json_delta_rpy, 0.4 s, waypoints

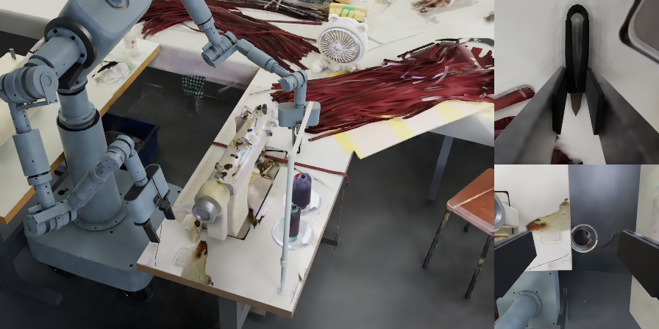R 393 -424 252, 27 -1 -96, -1 -100 1, 88. L 570 341 18, 0 -1 -100, -90 -43 0, 19. Camera 1050 -1428 1620, -26 68 -69, 93 36 0

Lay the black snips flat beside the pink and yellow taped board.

{"right": {"position": {"x": 0.1, "y": 0.0, "z": 0.0}, "rotation": {"roll": -0.1, "pitch": 0.0, "yaw": -0.1}}, "left": {"position": {"x": 0.9, "y": -1.0, "z": -1.8}, "rotation": {"roll": 0.0, "pitch": -0.1, "yaw": -0.2}, "grip": 0.15}}
